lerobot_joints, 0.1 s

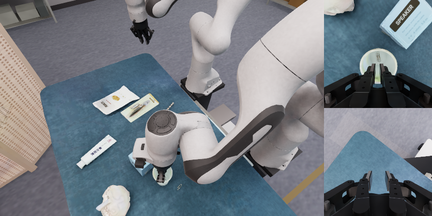R joints -12 -35 -40 -159 -42 120 77, 183 -543 213, -19 -13 -97, -60 80 1, 26. L joints 1 8 -19 -141 5 149 -29, 459 106 112, 0 0 -100, -61 -79 0, 10. Camera 581 306 795, -32 -53 -79, -86 52 0
{"right_j1.pos": -12.1, "right_j2.pos": -35.5, "right_j3.pos": -39.9, "right_j4.pos": -159.1, "right_j5.pos": -41.7, "right_j6.pos": 120.4, "right_j7.pos": 77.1, "right_grip.pos": 30, "left_j1.pos": 1.3, "left_j2.pos": 7.9, "left_j3.pos": -18.6, "left_j4.pos": -141.2, "left_j5.pos": 5.4, "left_j6.pos": 148.7, "left_j7.pos": -28.9, "left_grip.pos": 11}

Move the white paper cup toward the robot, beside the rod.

{"right_j1.pos": -12.1, "right_j2.pos": -35.5, "right_j3.pos": -39.9, "right_j4.pos": -159.1, "right_j5.pos": -41.7, "right_j6.pos": 120.4, "right_j7.pos": 77.1, "right_grip.pos": 30, "left_j1.pos": 1.4, "left_j2.pos": 6.4, "left_j3.pos": -18.9, "left_j4.pos": -141.1, "left_j5.pos": 3.9, "left_j6.pos": 147.1, "left_j7.pos": -27.7, "left_grip.pos": 16}
